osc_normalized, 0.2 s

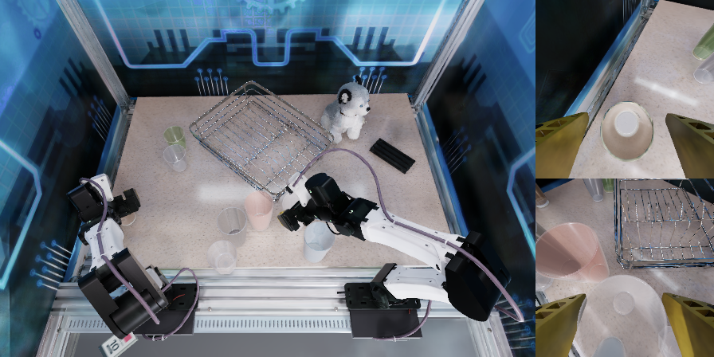R 234 -67 128, 49 50 -71, 72 -69 0, 93. L 253 469 102, 64 29 -71, 41 -91 0, 93. Camera -173 3 961, 51 1 -86, 0 -100 -1

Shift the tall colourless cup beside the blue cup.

[-0.003, 0.002, -0.002, 0.002, 0.012, -0.002, -0.51, 0.004, 0.003, -0.099, 0.011, -0.013, -0.001, -1.00]
